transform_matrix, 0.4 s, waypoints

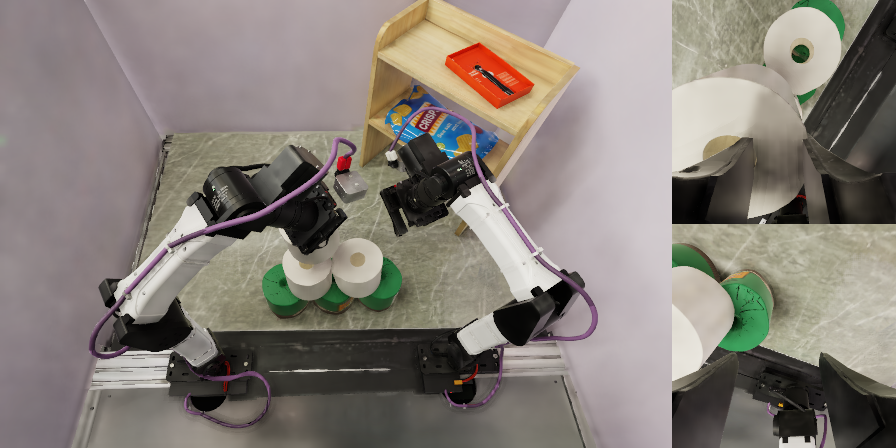R 250 -170 263, 32 14 -94, 40 -92 0, 66. L 172 34 368, 31 -54 -78, -87 -48 -1, 35. Camera -164 27 976, 51 -4 -86, -3 -100 2
right matrix: 0.859 0.398 0.322 0.250 0.373 -0.917 0.139 -0.170 0.351 0.001 -0.937 0.263; gripper: 0.066
left matrix: 0.373 -0.875 0.310 0.172 -0.689 -0.485 -0.539 0.034 0.622 -0.012 -0.783 0.368; gripper: 0.035

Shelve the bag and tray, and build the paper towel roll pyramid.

right matrix: 0.866 0.329 0.376 0.270 0.298 -0.944 0.137 -0.201 0.400 -0.007 -0.916 0.267; gripper: 0.067
left matrix: 0.320 -0.914 0.251 0.154 -0.740 -0.406 -0.536 -0.007 0.592 -0.015 -0.806 0.357; gripper: 0.021
